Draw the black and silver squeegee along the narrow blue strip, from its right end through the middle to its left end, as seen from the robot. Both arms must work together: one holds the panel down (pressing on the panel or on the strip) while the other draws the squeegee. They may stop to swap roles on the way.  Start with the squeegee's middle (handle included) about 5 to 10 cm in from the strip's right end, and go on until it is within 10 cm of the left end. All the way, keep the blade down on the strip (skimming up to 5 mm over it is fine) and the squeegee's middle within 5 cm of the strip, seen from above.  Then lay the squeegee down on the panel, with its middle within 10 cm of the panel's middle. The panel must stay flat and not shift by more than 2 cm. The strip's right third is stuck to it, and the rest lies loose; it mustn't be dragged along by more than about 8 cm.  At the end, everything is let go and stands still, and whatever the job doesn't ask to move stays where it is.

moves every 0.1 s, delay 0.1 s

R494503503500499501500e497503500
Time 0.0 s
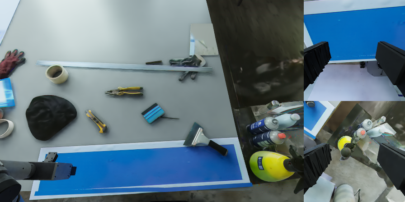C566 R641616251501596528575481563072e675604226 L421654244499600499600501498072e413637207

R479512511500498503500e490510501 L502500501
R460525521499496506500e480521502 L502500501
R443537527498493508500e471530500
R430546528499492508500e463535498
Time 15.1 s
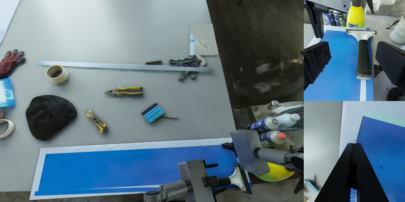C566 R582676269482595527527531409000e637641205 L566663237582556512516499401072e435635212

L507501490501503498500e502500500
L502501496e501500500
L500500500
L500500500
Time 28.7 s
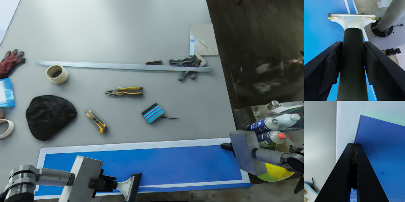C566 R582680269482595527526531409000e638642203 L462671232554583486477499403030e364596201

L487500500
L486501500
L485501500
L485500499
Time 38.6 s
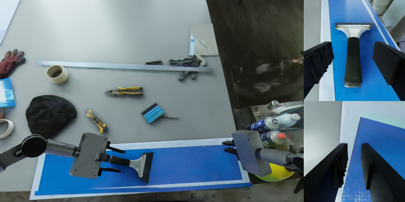C566 R583674268483595526527530408030e636641206 L469666252573567486482500402064e371585216

R499476501500500500532 L488464503500500500507
R499486502500500500516 L494479503
R499496502 L498495502
hold
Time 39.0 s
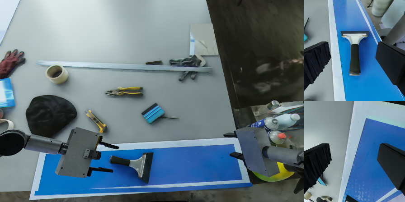C566 R582666269483595527527531409072e635638210 L466655254573567487482500402072e368579213

hold
hold
hold
hold
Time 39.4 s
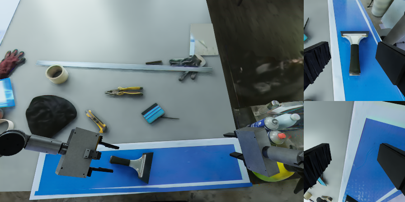C566 R582666269483595527527531409072e635638210 L466655254573567487482500402072e368579213

hold
hold
hold
hold
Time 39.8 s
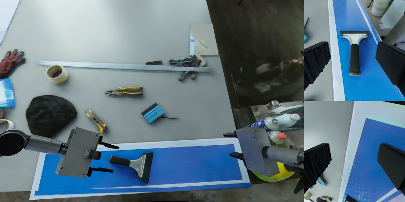C566 R582666269483595527527531409072e635638210 L466655254573567487482500402072e368579213

hold
hold
hold
hold
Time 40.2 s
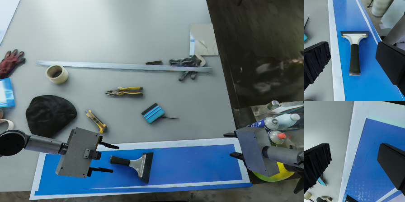C566 R582666269483595527527531409072e635638210 L466655254573567487482500402072e368579213

done
